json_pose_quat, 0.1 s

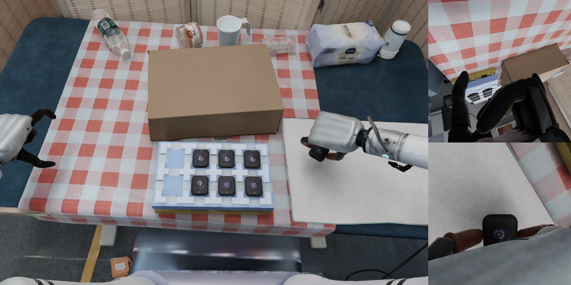R 370 -268 71, -1 1 -100, 59 81 0, 39, tips -5 90 127, -14 123 156, -17 76 90, -33 82 79, -47 83 64. L 353 380 132, 31 -66 -68, 94 9 34, 98, tips 32 70 140, 41 157 143, 33 86 79, 49 84 69, 60 88 52. Camera 13 15 723, 50 -2 -87, 0 -100 2
{"right": {"position": [0.370, -0.268, 0.071], "rotation": [0.004, -0.312, -0.950, -0.002], "gripper": 0.039, "thumb": [-0.005, 0.090, 0.127], "index": [-0.014, 0.123, 0.156], "middle": [-0.017, 0.076, 0.090], "ring": [-0.033, 0.082, 0.079], "little": [-0.047, 0.083, 0.064]}, "left": {"position": [0.353, 0.380, 0.132], "rotation": [0.378, 0.664, 0.633, -0.128], "gripper": 0.098, "thumb": [0.032, 0.070, 0.140], "index": [0.041, 0.157, 0.143], "middle": [0.033, 0.086, 0.079], "ring": [0.049, 0.084, 0.069], "little": [0.060, 0.088, 0.052]}}

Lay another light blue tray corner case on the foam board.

{"right": {"position": [0.380, -0.300, 0.060], "rotation": [0.000, -0.333, -0.943, -0.003], "gripper": 0.019}}
